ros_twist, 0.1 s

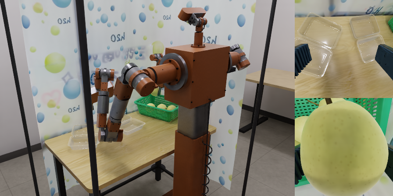R 632 -289 166, 16 1 -99, 98 14 17, 75. L 474 284 251, 51 -28 -81, -19 -96 21, 88. Camera -779 960 802, 72 -60 -34, -64 -77 0

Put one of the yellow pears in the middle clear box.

right_twist: {linear: {x: -0.094, y: 0.278, z: -0.003}, angular: {x: 0.05, y: 0.00, z: 0.42}}
right_gripper: {position: 0.068}
left_twist: {linear: {x: 0.000, y: 0.000, z: 0.000}, angular: {x: 0.00, y: 0.00, z: 0.00}}
left_gripper: {position: 0.088}
